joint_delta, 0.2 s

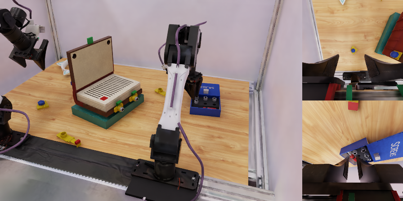R joints 3 130 113 -73 -1 -64, 423 -315 63, -3 1 -100, 92 -39 -3, 25. L joints 7 62 60 -52 4 6, 257 327 186, 58 -1 -82, -1 -100 0, 89. Camera -556 -440 623, 81 26 -52, 30 -95 0

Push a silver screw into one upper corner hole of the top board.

R495487460553503492499 L500500500500500500501
